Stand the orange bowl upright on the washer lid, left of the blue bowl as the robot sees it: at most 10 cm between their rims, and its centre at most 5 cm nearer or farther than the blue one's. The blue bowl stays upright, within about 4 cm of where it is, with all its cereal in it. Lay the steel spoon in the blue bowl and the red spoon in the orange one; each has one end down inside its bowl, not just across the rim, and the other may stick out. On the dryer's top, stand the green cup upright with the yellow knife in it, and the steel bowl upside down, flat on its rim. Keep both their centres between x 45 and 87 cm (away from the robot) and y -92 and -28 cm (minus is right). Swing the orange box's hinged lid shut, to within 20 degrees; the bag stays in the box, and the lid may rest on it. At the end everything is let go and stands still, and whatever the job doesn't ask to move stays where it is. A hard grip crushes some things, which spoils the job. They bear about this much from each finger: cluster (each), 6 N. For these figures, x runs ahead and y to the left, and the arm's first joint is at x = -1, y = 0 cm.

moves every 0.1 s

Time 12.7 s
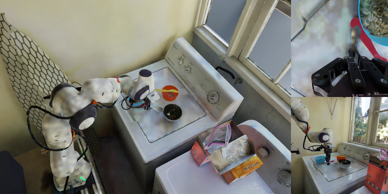C554 R503794441506600500520498598011e424674366

R498504494
R498504495
R498504496
R498504496
R498504496
R498504496
R498504496
R498504496
R498504496
R498504496
R498504496
R498504496
R498504496
R498504496
R498504496
R498504496
R498493496499495501490
R498482496499491501490
R498464496499483501490
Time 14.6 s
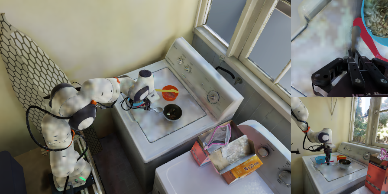C554 R503793439506600500516499599011e423673365

R498445498499478501490
R480432507496471510490
R461426516493465519490
R439432528492463531490
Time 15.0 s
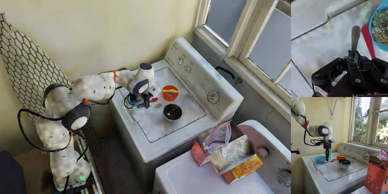C554 R497780436498600492490508599011e418672364

R426442537491462539490
R428455539493466541490
R436465541495470541490
R453474536499477535490
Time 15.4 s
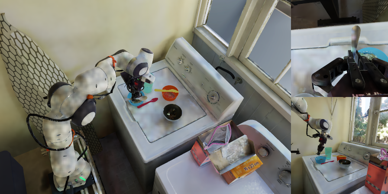C554 R476769442471592473457513589011e423675369

R466478532501483530490
R480480526503489522490
R489481521505493515490
R494481518506496510490
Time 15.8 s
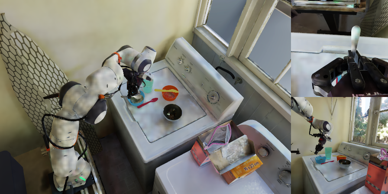C554 R471768445460585467447507585011e431680374

R494480515506497508490
R493480514505497507490
R493481513505497507490
R496484512504498506490
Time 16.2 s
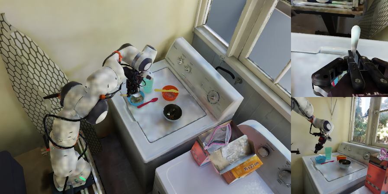C554 R469765447457584468445503584011e432681375

R499489509503499504490
R501494505
R502499502
hold
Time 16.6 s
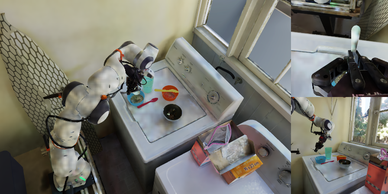C554 R469763449454584470445499583011e434682375

hold
hold
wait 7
R499510498
R499521498
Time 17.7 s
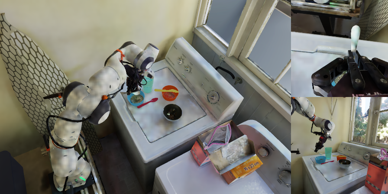C554 R469764449454583470445499583011e434682375

R499529499500501498490
R501535500
R503536501
R504535501
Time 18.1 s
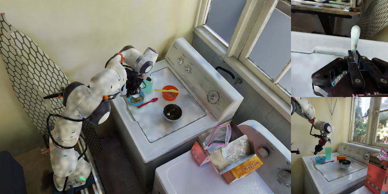C554 R468771448453583470445499584011e435682375

R505526501
R506518501
R507512501500500497490
R507509502501500497490
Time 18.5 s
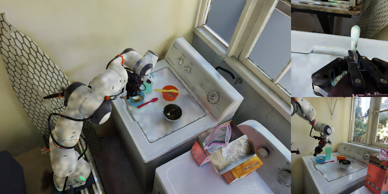C554 R467774448452583470445499584011e435683375

R507508502501500496519
R506507501500499497519
R503505500500499498519
R501503500499499499510
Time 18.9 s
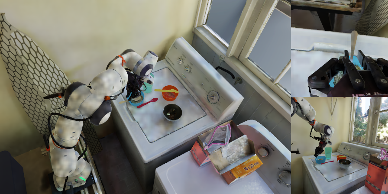C554 R469776449454584471445500584029e435683375

hold
hold
hold
hold
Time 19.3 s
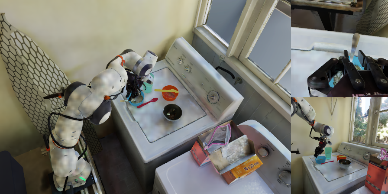C554 R469776449455584470445500583030e435683376

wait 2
R503486502
R505472503501500500500
R515464500508498496500
R522460494514496493500
R529468486522493490500
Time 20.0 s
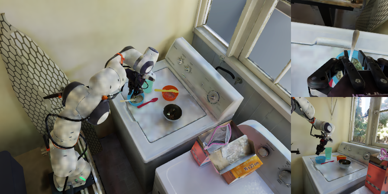C554 R475770450460589476443497582030e432681373

R532479481528491487500
R530490475531490485500
R527497471531490484500
R526500470530490482500
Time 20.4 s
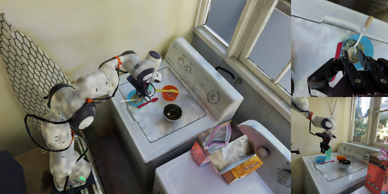C554 R488766447475597502434481572030e421673365

R526501469529490480500
R526500470528490478500
R526500471528490477500
R527499472528491476505
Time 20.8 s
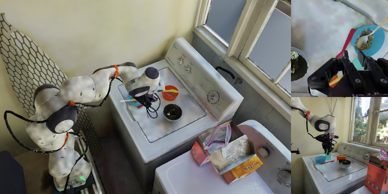C554 R499766441494595530422476558030e408668359

R528499472527491476505
R529499473526492475505
R530499475526492474500
R531499478525492473500
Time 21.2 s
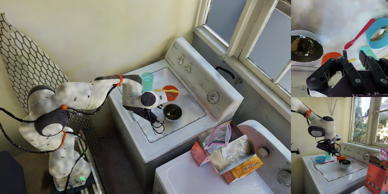C554 R510766433512582556413482546035e402667356

R531498480525492473500
R531498482523492473500
R524498489517494479500
R526499491517494479500
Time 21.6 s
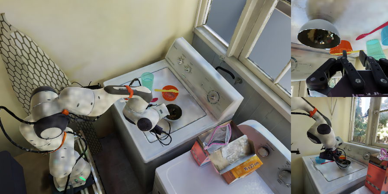C554 R520767426527564572408495538035e404667355

R523497497517494481500
R523495498518494482500
R518495499513496487500
R512495502509497492500
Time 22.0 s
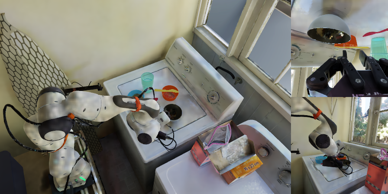C554 R524768422532550580406505534035e409668354

R508493506506498495500
R505490510505498497500
R505490509504499498500
R505491509504499498500
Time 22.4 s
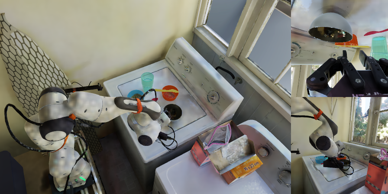C554 R525767423532548582406506533035e410668354

R504493507503499498500
R502497505
R501500502
hold
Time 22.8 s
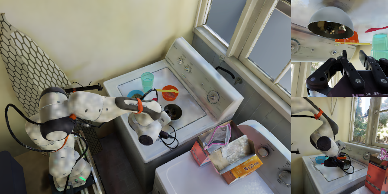C554 R526766425532545583406507533035e411668354

hold
hold
hold
hold
